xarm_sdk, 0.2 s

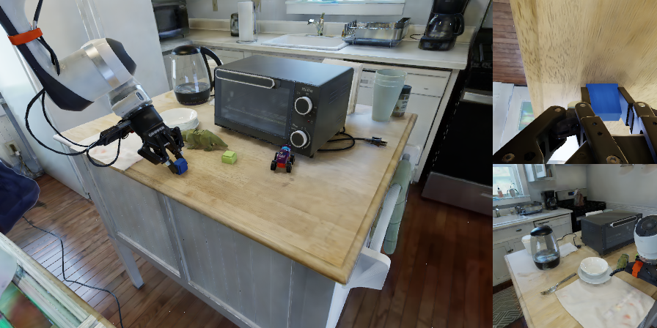R 437 -73 19, 3 -58 -82, 100 5 0, 32. Camera 22 -557 413, 70 45 -55, 52 -85 -4
arm.set_servo_cartesian([436.5, -73.5, 19.1, 179.8, 35.4, 92.6])
arm.set_gripper_position(308)

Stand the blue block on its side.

arm.set_servo_cartesian([436.7, -73.3, 19.1, 179.8, 35.4, 92.6])
arm.set_gripper_position(52)
